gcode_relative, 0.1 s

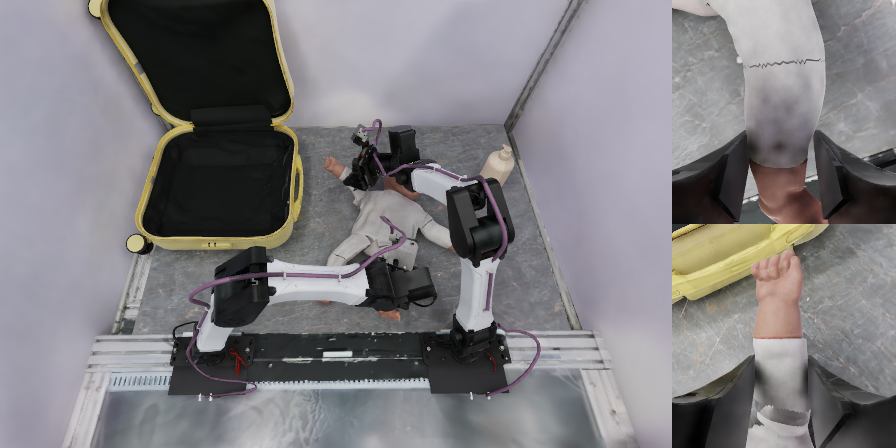R 458 -36 112, 34 86 -39, 91 -41 -11, 41. L 131 -134 71, 54 -24 -81, -32 -94 6, 47. Camera -181 -8 937, 50 1 -86, 0 -100 -1

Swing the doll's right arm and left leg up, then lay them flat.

T1 G91 G1 X1.2 Y2.7 Z-5.2 A-2.5 B1.3 C0.3 S26.5
T2 G91 G1 X-0.4 Y0.4 Z-5.5 A-0.2 B-1.6 C0.1 S28.4
